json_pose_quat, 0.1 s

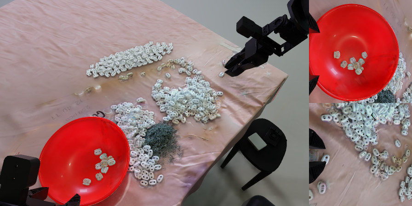R 457 -310 48, 42 27 -87, 54 -84 0, 21. L 504 352 134, 26 -43 -87, -85 -52 1, 70. Camera 265 279 722, 37 -38 -85, -73 -69 -1
{"right": {"position": [0.457, -0.310, 0.048], "rotation": [0.074, -0.927, -0.272, -0.248], "gripper": 0.021}, "left": {"position": [0.504, 0.352, 0.134], "rotation": [0.128, 0.843, -0.471, 0.224], "gripper": 0.070}}

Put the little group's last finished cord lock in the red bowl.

{"right": {"position": [0.459, -0.310, 0.049], "rotation": [0.074, -0.926, -0.273, -0.252], "gripper": 0.015}, "left": {"position": [0.504, 0.352, 0.135], "rotation": [0.129, 0.844, -0.471, 0.224]}}
